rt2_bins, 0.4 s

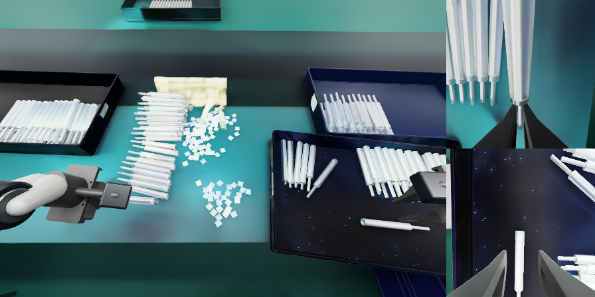R 457 -187 128, 2 35 -94, 100 -9 -1, 30. L 504 427 73, 16 -11 -98, -98 10 -17, 6. Camera 379 168 488, 52 -2 -85, -2 -100 1

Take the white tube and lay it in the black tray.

0 131 190 154 208 125 135 168 112 68 155 41 141 128 255
